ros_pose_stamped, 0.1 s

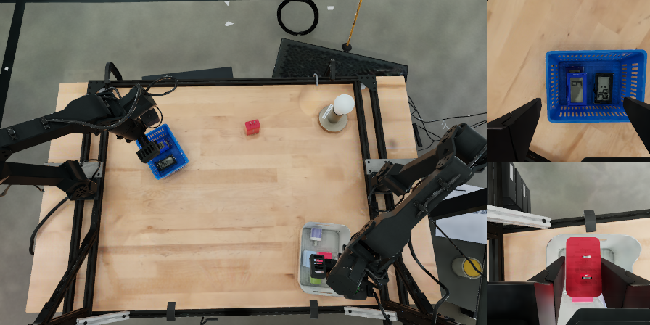R -274 -267 139, -47 5 -88, 11 99 0, 27. L 129 248 131, 11 -21 -97, -86 -52 1, 79. Camera -185 -17 996, 26 -1 -97, -2 -100 1
right_pose: {position: {x: -0.2735, y: -0.2671, z: 0.1388}, orientation: {x: -0.052, y: -0.968, z: -0.011, w: 0.245}}
right_gripper: {position: 0.0271}
left_pose: {position: {x: 0.1291, y: 0.2478, z: 0.1307}, orientation: {x: 0.865, y: -0.488, z: 0.101, w: 0.064}}
left_gripper: {position: 0.0792}

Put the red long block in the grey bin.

right_pose: {position: {x: -0.2735, y: -0.2672, z: 0.1384}, orientation: {x: -0.051, y: -0.968, z: -0.012, w: 0.245}}
right_gripper: {position: 0.0000}
left_pose: {position: {x: 0.1290, y: 0.2479, z: 0.1308}, orientation: {x: 0.865, y: -0.488, z: 0.101, w: 0.064}}
left_gripper: {position: 0.0796}
